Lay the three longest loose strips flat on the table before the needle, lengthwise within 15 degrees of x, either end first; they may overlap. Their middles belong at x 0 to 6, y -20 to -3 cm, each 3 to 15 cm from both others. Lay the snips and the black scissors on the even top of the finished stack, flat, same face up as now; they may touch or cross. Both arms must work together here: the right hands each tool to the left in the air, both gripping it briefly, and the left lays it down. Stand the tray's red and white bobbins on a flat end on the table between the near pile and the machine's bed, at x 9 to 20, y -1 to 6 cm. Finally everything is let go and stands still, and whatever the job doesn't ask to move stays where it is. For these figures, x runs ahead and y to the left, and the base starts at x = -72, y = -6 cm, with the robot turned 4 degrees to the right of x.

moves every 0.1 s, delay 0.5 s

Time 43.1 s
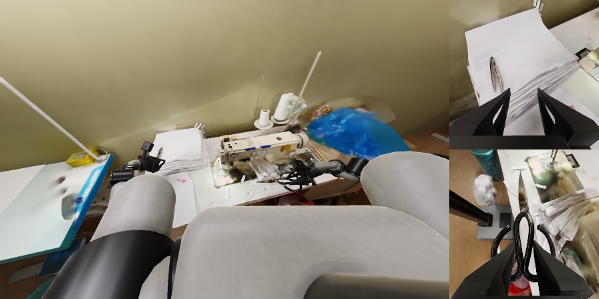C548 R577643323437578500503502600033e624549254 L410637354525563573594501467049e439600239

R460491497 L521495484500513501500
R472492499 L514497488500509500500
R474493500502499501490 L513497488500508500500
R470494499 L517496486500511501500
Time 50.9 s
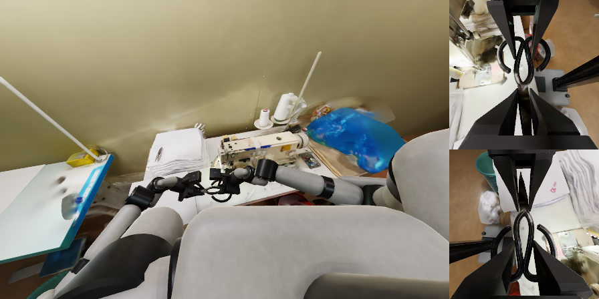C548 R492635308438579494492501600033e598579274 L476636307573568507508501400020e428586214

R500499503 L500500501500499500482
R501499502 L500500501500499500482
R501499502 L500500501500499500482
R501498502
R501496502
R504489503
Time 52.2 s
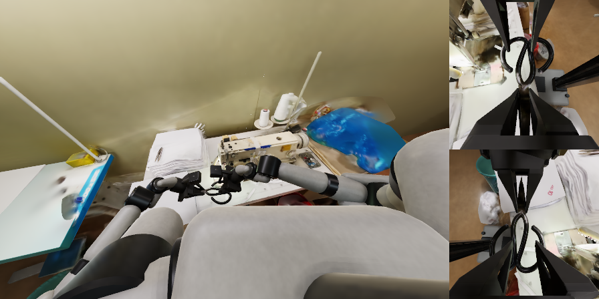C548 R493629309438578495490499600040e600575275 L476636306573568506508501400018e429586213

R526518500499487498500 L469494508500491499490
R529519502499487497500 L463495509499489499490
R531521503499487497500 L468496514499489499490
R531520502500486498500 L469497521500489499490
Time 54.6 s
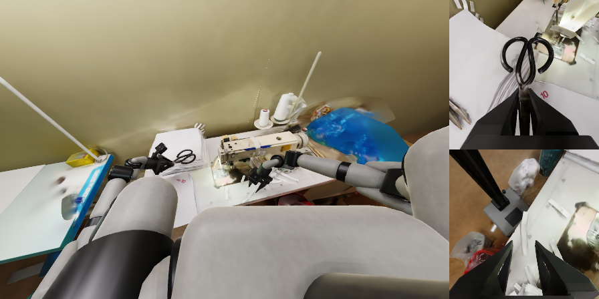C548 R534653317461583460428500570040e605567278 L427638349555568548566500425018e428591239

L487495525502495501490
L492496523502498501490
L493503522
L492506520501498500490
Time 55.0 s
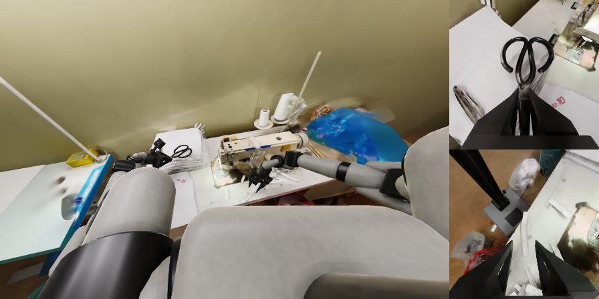C548 R534653317461583460428500570040e605567278 L421640359549569554574500432018e428590248

L494501519
L495498517
L498496513502499501490
L499498509
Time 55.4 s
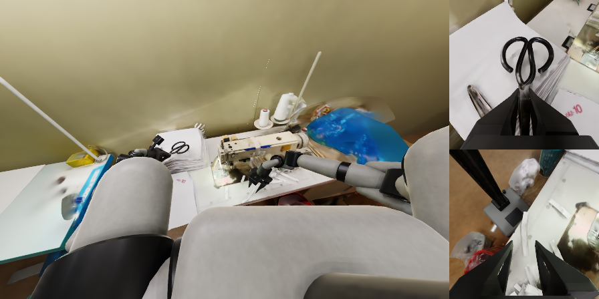C548 R534653317461583460428500570040e605567278 L416642367546569556578500437018e430588258

L499501507
L498502507
L498502508
L499500509
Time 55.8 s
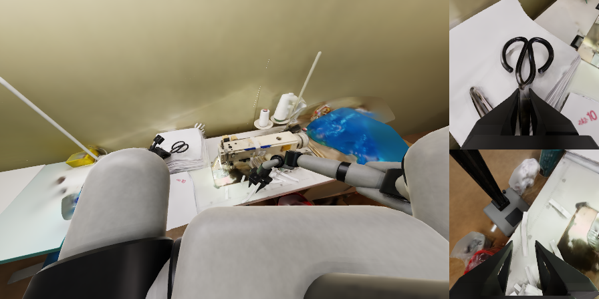C548 R534653317461583460428500570040e605567278 L413645372545569557579499439018e431585266

L500498507
L500497505
L499497505
L499497504
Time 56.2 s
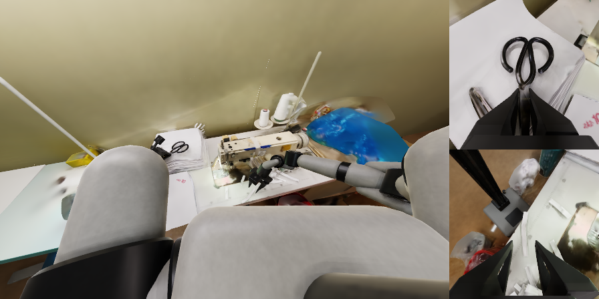C548 R534653317461583460428500570040e605567278 L413648373544569557580499439018e432584269

L500496504
L500497503
L500497503
L500497502
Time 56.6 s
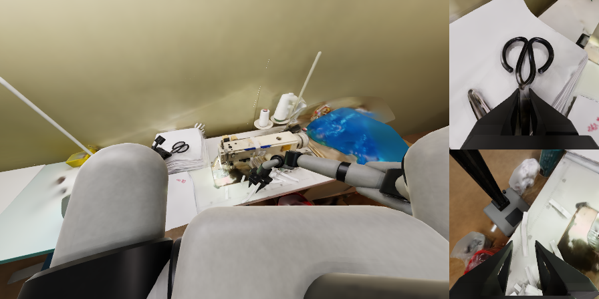C548 R534653317461583460428500570040e605567278 L413649374544569558579500439018e433584271

L500497502
L500497502
L500498502
L500498501
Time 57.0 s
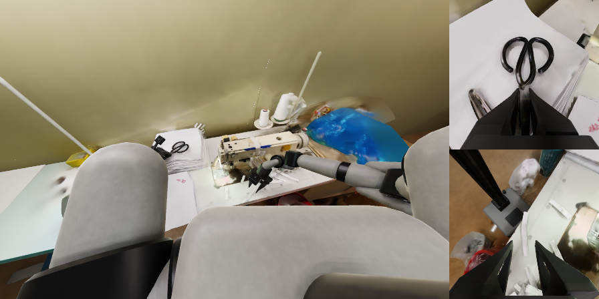C548 R534653317461583460428500570040e605567278 L412649374544569558580500440018e433583271

hold
hold
hold
R499506499500500500485 L500501499500500500522
R497512497500500500485 L500500500500500500522
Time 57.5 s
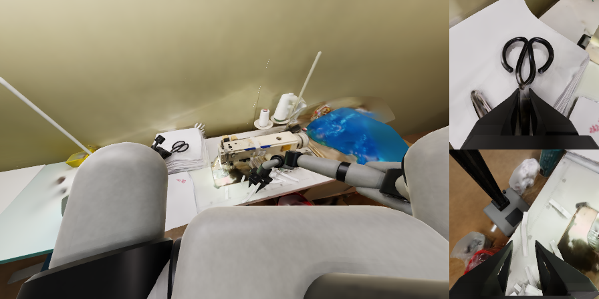C548 R534653317461583460428500570040e605567278 L412648375544568558580501439018e433583271

R494522495500500500493 L499497499500500500519
R492527495 L499495498
R492522497 L498485494
R494514499 L493480487
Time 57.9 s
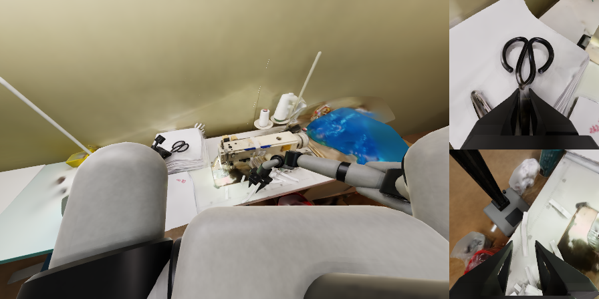C548 R534653317461583460428500569036e604567278 L413648375544568558580501439019e433583271

R497506504 L491480476
R499502506 L493484467
R500502506 L496493467497500499500
R500501505 L498499468497500499500
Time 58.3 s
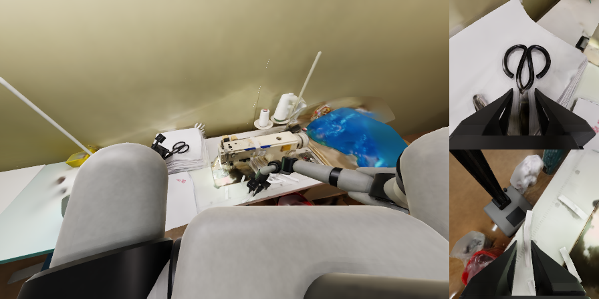C548 R533663313463583458427502568024e601572278 L414645376544568559579502438039e433584269

R501501505 L500497471
R501502505 L499497474
R501502504 L499500477497500499500
R502502504 L500499481
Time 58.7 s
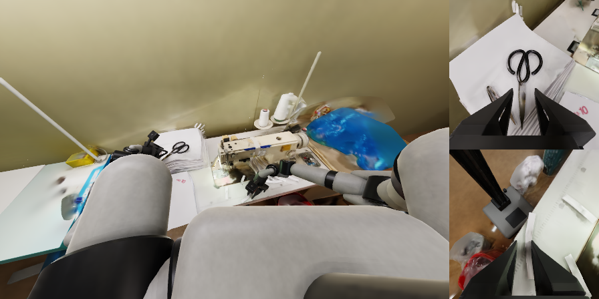C548 R531665313462582458427501568024e600575278 L411635368543567560580504439039e428586258

R502502502 L501499486
R502501502 L501499489
R502501501 L501499489
R502501501 L500499489
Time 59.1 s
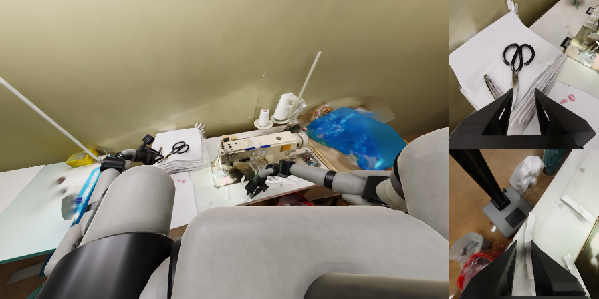C548 R531665313462582458427501568024e599575278 L410633359543568560580503440039e427588248

L500499489
L500499490
L500499492
L501500494
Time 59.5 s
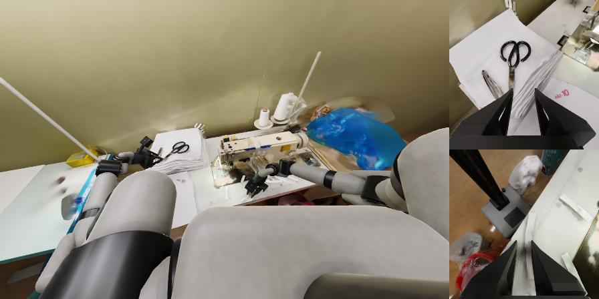C548 R531665314461582459427500568024e599575278 L410632355543568560580503440039e427589243

L501501496
L501501497
L501500497
L501500497
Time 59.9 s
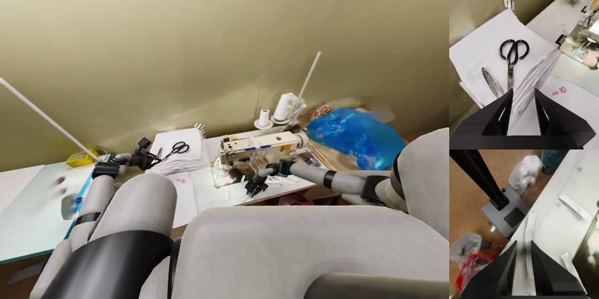C548 R531665314461582459427500568024e599575278 L409631352543568560580503440039e427590241

hold
hold
hold
hold
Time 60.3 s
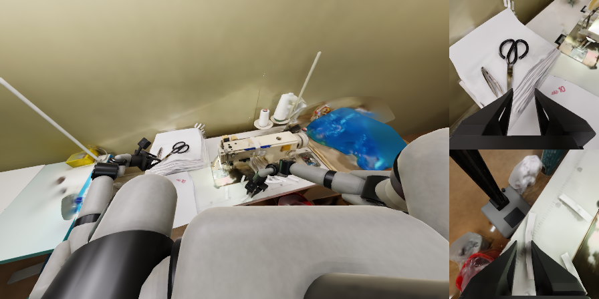C548 R531665314461582459427500568024e599575278 L410632351543568559580502440039e427590240

R501498501
R501495502
R499493504
R498493506500502500500
R498497506
R497500505
R497501504
R497501502
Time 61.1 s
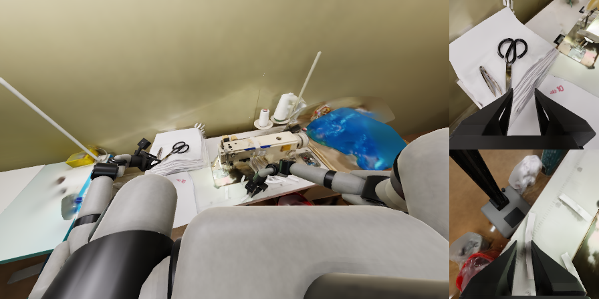C548 R531665314461583459427500569024e599575278 L410632350543568559580501440039e427590240

hold
R500502499
hold
R500501498
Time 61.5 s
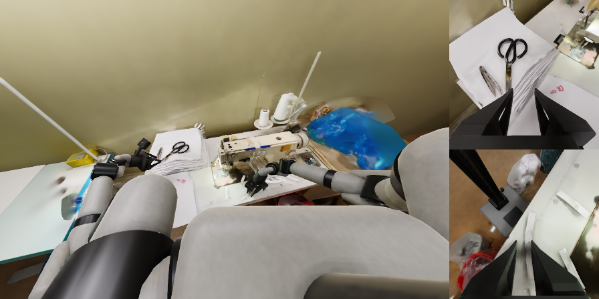C548 R531665316461583460429500570024e599575278 L410632350543568559580501439039e427590240

R501501498
R501501498
R501501498
R501501498
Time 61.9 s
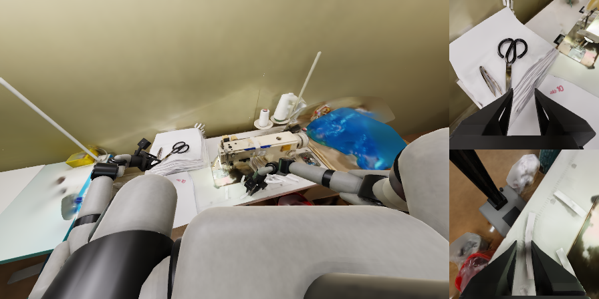C548 R530666317460583460428499570024e598575279 L410632350543568559580501439039e427590240

R501501498
R501501498
R501501498
R501501498
R501501498
R501501498
R501501498
R501498498499501500500
R501495499
R498493503499502500500
R498493506
R497493506
R496496505500501500500
R496499505
R496499505
R498500504
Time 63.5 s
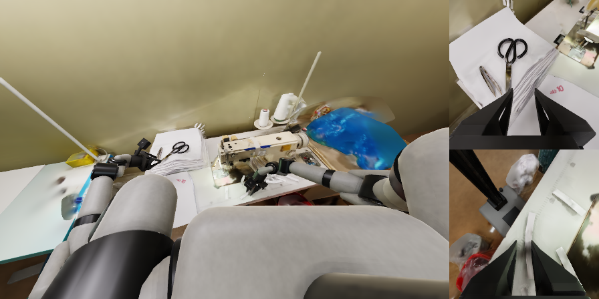C548 R530665317460583460430500571024e598575279 L410632350543568559580501439039e427590240

R499500502
R500501501
hold
hold
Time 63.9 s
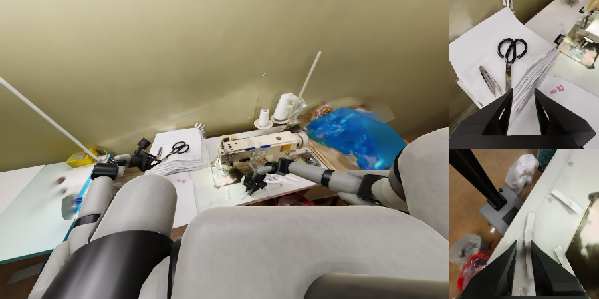C548 R530665318460583461430500572024e598576279 L410632350543568559580501439039e427590240

hold
hold
hold
hold
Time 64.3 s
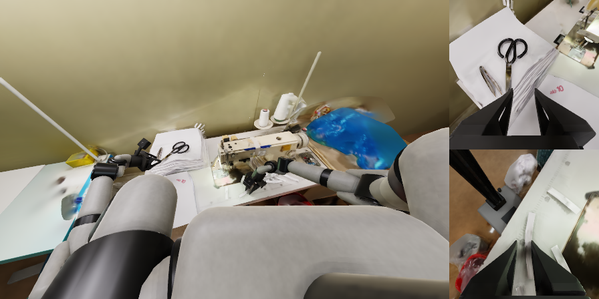C548 R529666319459583461430500572024e597576279 L410632350543568559580501439039e427590240

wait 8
R501500499500501500475
R501500499500501500475
R501499499500500500490
hold
hold
hold
hold
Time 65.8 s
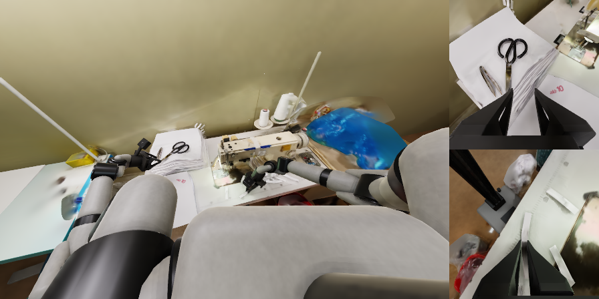C548 R529666319459583461431499572005e597576280 L410632350543568559580501439039e427590240

hold
hold
R499494500500500500529
R499490500500500500529
R498484498499503500521
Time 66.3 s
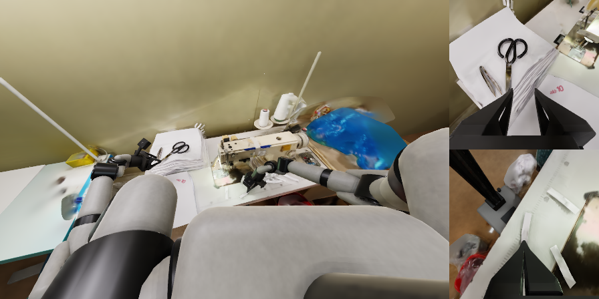C548 R529665319459583462431499572000e597576279 L410632350543568559580501439039e427590240

R492478497499505501500
R489480498501506501500
R489485497501507501500
R493491497500504501500
R496495500
R496496502
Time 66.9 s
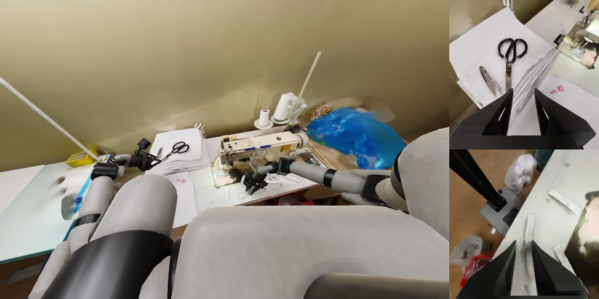C548 R530663317459583461433502574027e600574278 L410632350543568559580501439039e427590240

R496496502
R496496502
R496496502
R496496502
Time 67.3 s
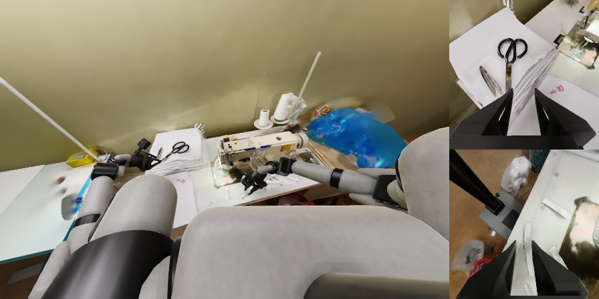C548 R527659315457583465438501578027e603571277 L410632350543568559580501439039e427590240

R497497501
R498498501
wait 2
R498503500
R497507499
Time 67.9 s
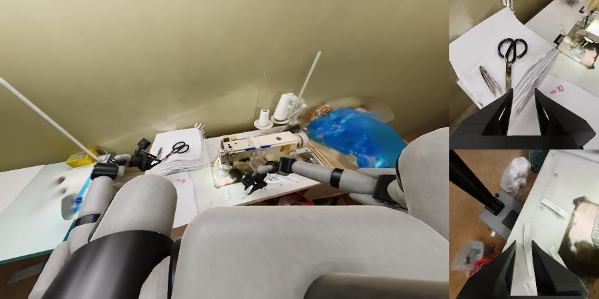C548 R527659316456583465439501579027e603571277 L410632350543568559580501439039e427590240

R497511499
R499513499
R499512499
R498508500
R500508501
R501508501
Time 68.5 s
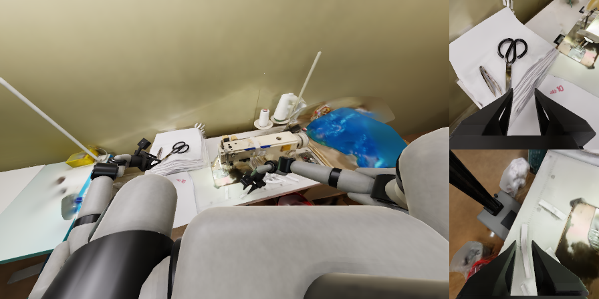C548 R526660317456583465439500579027e602572277 L410632350543568559580501439039e427590240

R501507501
R501505501
R501504502
R502503502
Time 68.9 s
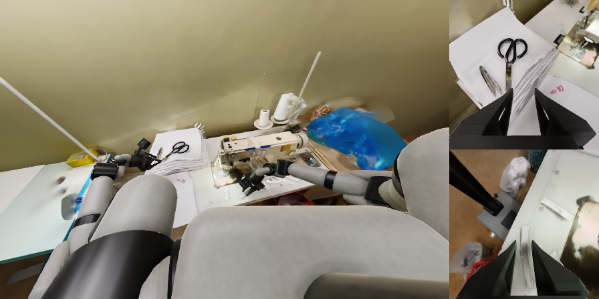C548 R525663316456582465439501579027e600574277 L410632350543568559580501439039e427590240

R502503502
R502502502
R502502502
R502501501
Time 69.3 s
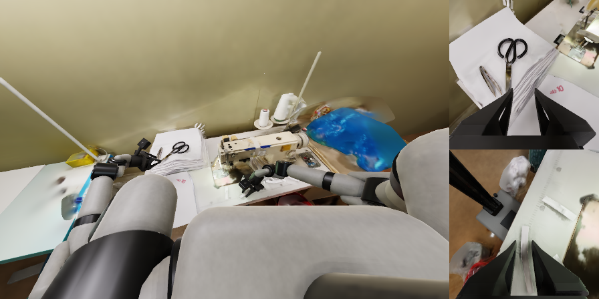C548 R525665315456582465439501579027e599576277 L410632350543568559580501439039e427590240

R502501501
R502501501
hold
hold
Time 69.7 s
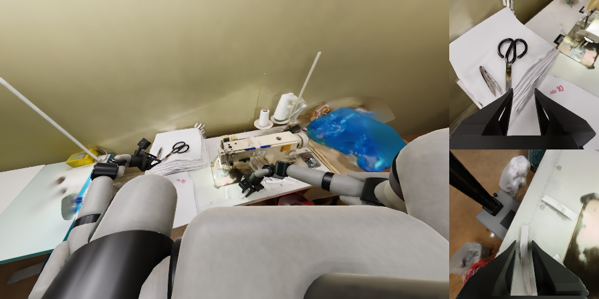C548 R525666316456582465439501579027e599576277 L410632350543568559580501439039e427590240

hold
R501499501500500500472
R501499501500500500472
R500499499500500500486
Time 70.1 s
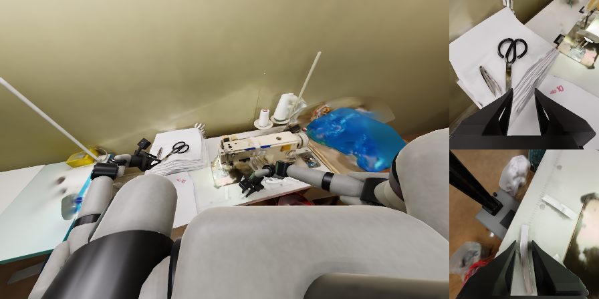C548 R525666316456583465438500579027e599576277 L410632350543568559580501439039e427590240

R500498498500500500490
R499498499500500500490
R500499499500500500490
hold
